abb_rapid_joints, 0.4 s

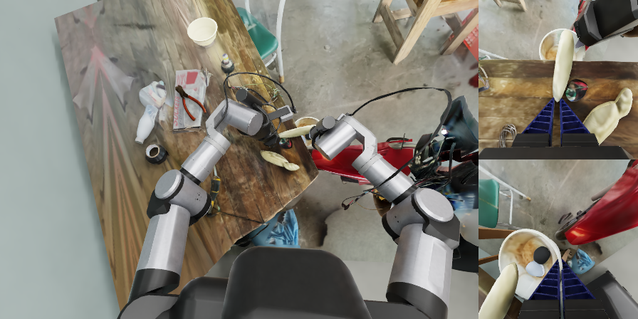R joints -64 -41 54 -70 -52 68 -5, 543 -202 -56, 41 -5 -91, -63 -74 -24, 5. L joints -78 20 -42 -44 70 69 124, 540 -31 12, 20 -44 -87, -92 -40 -1, 13. Camera 150 1 862, 33 12 -94, 4 -99 -11
T_ROB_R: MoveAbsJ [-64.1,-41.3,53.6,-70.5,-51.7,67.8,-5.0], vmax, fine, tool0;
T_ROB_R: g_MoveTo 5.3;
T_ROB_L: MoveAbsJ [-77.7,19.7,-41.9,-44.5,70.0,68.5,123.6], vmax, fine, tool0;
T_ROB_L: g_MoveTo 13.2;

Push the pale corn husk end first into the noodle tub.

T_ROB_R: MoveAbsJ [-64.0,-41.3,53.7,-70.5,-51.5,67.8,-4.9], vmax, fine, tool0;
T_ROB_R: g_MoveTo 1.2;
T_ROB_L: MoveAbsJ [-73.9,22.3,-40.0,-51.1,70.8,65.7,122.9], vmax, fine, tool0;
T_ROB_L: g_MoveTo 12.4;
